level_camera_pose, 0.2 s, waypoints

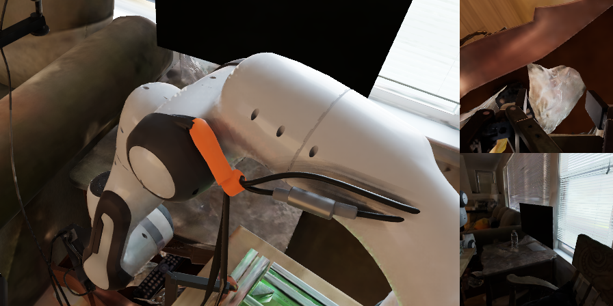R -166 1007 526, -3 100 3, -54 -4 84, 61. Camera 875, 8 73 68, 99 -10 0
R459752381497600503446496584061

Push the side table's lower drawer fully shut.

R459744370490599489438502579045
